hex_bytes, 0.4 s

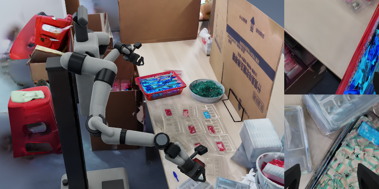R 248 1106 978, 58 82 5, 51 -31 -81, 59. L -30 1094 2003, 46 70 54, 76 1 -65, 89. Base. Camera 1283, 0 56 83, 100 0 0

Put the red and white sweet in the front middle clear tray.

8B816684DBC280653053E800800800800800800029800800800
